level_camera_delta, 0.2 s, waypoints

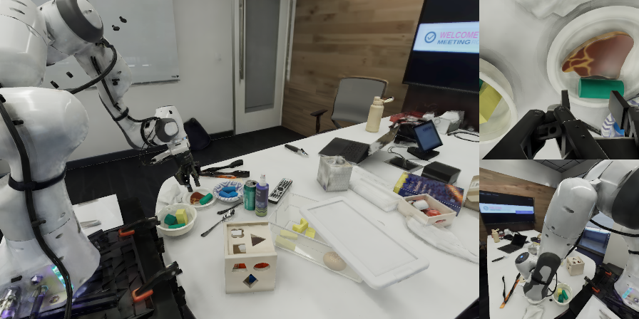R -193 573 887, 26 95 -16, 49 1 87, 45. Camera 655, 0 45 90, 100 0 0

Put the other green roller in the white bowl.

R512506516498499492501
